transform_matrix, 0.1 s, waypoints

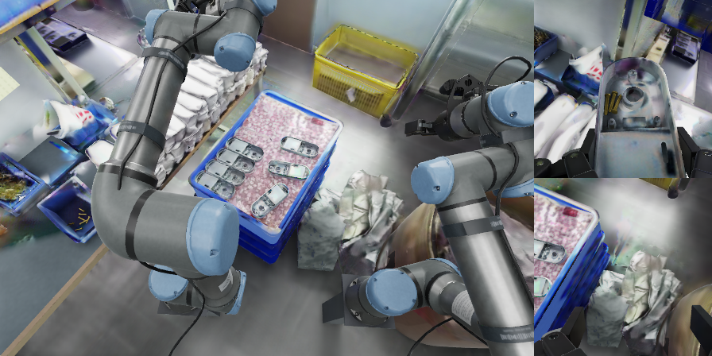R 377 -369 424, 48 0 -88, -2 -100 -1, 87. L 545 324 539, 21 80 -56, 97 -9 23, 66. Camera -136 39 1046, 49 2 -87, 6 -100 1
right matrix: 0.875 -0.019 0.483 0.377 -0.019 -1.000 -0.004 -0.369 0.483 -0.005 -0.876 0.424; gripper: 0.087
left matrix: -0.139 0.968 0.207 0.545 0.588 -0.088 0.804 0.324 0.797 0.233 -0.557 0.539; gripper: 0.066

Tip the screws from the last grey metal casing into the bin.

left matrix: -0.287 0.958 -0.002 0.494 0.684 0.207 0.699 0.440 0.670 0.199 -0.715 0.487; gripper: 0.036
